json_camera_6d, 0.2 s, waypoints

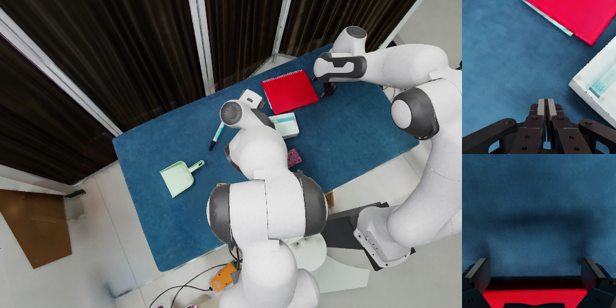R 391 -295 1257, -9 35 93, 34 89 -30, 80. L 80 -147 1138, 24 -9 97, 84 53 -16, 1. Camera 1135, 0 -29 -96
{"right": {"position": [0.391, -0.295, 1.257], "rotation": [0.937, -0.287, 0.199, 0.337, 0.891, -0.303], "gripper": 0.080}, "left": {"position": [0.080, -0.147, 1.138], "rotation": [0.493, -0.846, -0.202, 0.835, 0.526, -0.162], "gripper": 0.001}}

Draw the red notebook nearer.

{"right": {"position": [0.387, -0.301, 1.265], "rotation": [0.936, -0.291, 0.197, 0.338, 0.899, -0.277], "gripper": 0.080}, "left": {"position": [0.080, -0.147, 1.137], "rotation": [0.493, -0.846, -0.202, 0.836, 0.525, -0.161], "gripper": 0.000}}
